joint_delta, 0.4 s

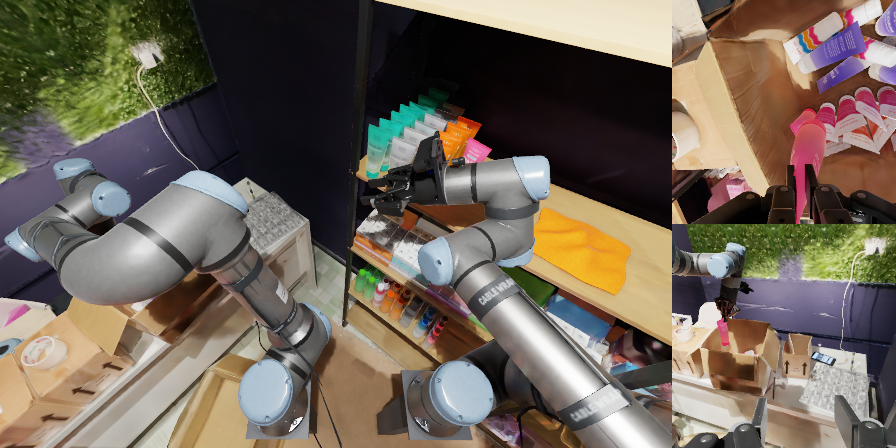R joints -66 -60 -126 -28 130 -24, 358 -15 644, 33 84 -44, 93 -36 0, 55. L joints -29 -113 -87 -74 109 21, 337 727 355, -32 10 -94, 59 -76 -28, 11. Camera -92 57 1097, 62 0 -78, 0 -100 0

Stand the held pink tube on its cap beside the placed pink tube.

R641341535650440550501 L422624524293469304489
